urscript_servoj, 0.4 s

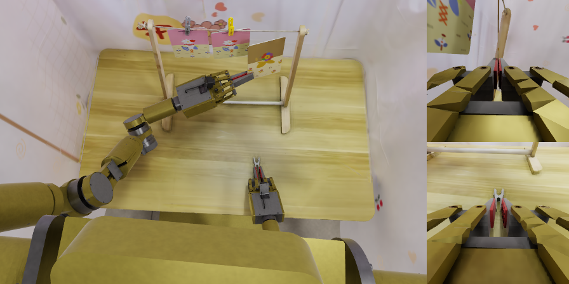R joints -119 89 -148 67 -101 -52 -69, 309 -141 18, 81 13 -57, 15 -99 0, 11. L joints -104 -109 -116 31 -84 -80 -49, 517 -67 303, 39 -90 20, -91 -35 22, 1. Camera 66 -11 1170, 28 2 -96, 9 -100 0
servoj([-2.0713, 1.5613, -2.5881, 1.1698, -1.7566, -0.9020, -1.2054]) # right
rq_move(222) # right
servoj([-1.8137, -1.9005, -2.0300, 0.5445, -1.4583, -1.4015, -0.8587]) # left
rq_move(251) # left

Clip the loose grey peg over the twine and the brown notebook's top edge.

servoj([-2.0966, 1.5743, -2.5450, 1.1866, -1.7972, -0.8656, -1.2176]) # right
rq_move(234) # right
rq_move(255) # left
